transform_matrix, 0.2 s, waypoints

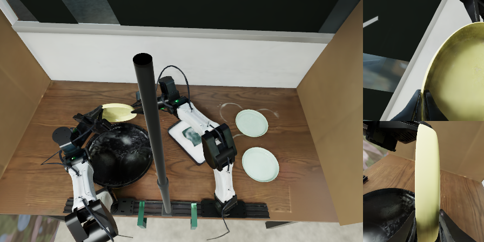R 348 157 281, -14 96 -22, 95 20 26, 23. L 308 273 335, 91 -40 10, -10 -44 -89, 4. Camera -168 -39 987, 55 -1 -84, 2 -100 3
right matrix: -0.291 0.946 -0.141 0.348 0.175 0.198 0.965 0.157 0.941 0.256 -0.223 0.281; gripper: 0.023
left matrix: -0.396 -0.097 0.913 0.308 -0.805 -0.441 -0.396 0.273 0.442 -0.892 0.096 0.335; gripper: 0.004

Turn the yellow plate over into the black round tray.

right matrix: -0.297 0.946 -0.134 0.345 0.181 0.194 0.964 0.154 0.938 0.262 -0.228 0.280; gripper: 0.000
left matrix: -0.399 -0.102 0.911 0.307 -0.803 -0.441 -0.401 0.272 0.443 -0.892 0.095 0.334; gripper: 0.000
